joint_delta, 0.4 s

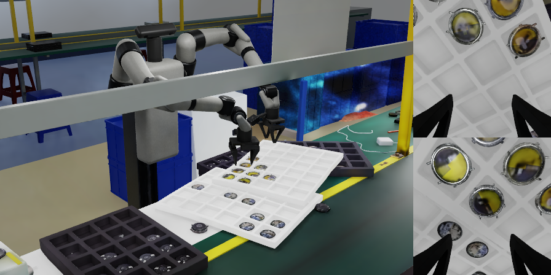R joints -70 11 -82 -98 -16 23 -74, 404 121 128, -1 0 -100, 54 84 0, 59. L joints -72 90 -85 -116 -9 0 -60, 355 337 158, 0 0 -100, -95 30 0, 60. Torso joints 669. Base. Camera 1521 -1113 833, -69 64 -34, 68 73 0

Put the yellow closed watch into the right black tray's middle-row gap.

R547454480565467484519501 L517500509538484444512501 B500500500
